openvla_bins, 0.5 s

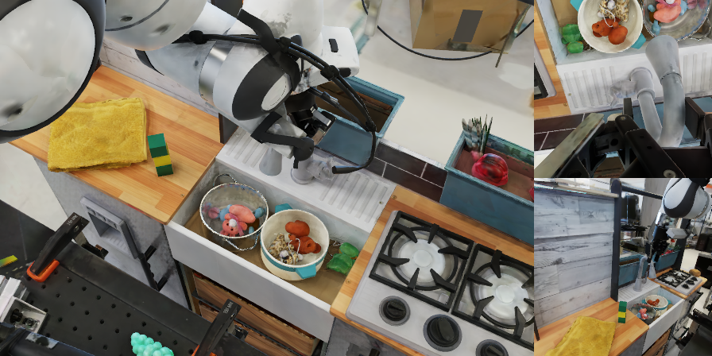R 38 -71 940, 7 42 90, -80 -52 30, 50. Camera 949, 0 -55 -83

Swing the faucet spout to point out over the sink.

129 128 128 127 126 124 142
